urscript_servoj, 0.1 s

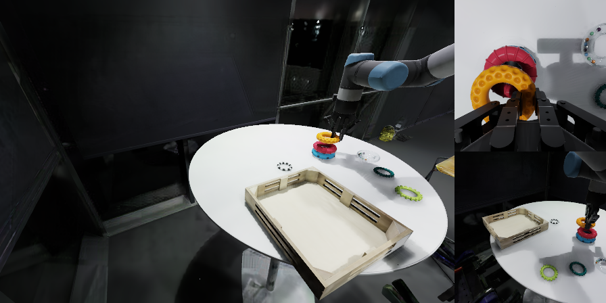R joints -206 -57 87 -120 -90 29, 661 -171 107, 0 0 -100, -82 -58 1, 15. Camera 292 558 430, 76 -43 -49, -50 -87 -2
servoj([-3.5910, -0.9885, 1.5232, -2.1005, -1.5722, 0.5074])
rq_move(211)

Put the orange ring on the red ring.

servoj([-3.5966, -0.9727, 1.5056, -2.1000, -1.5728, 0.5018])
rq_move(255)
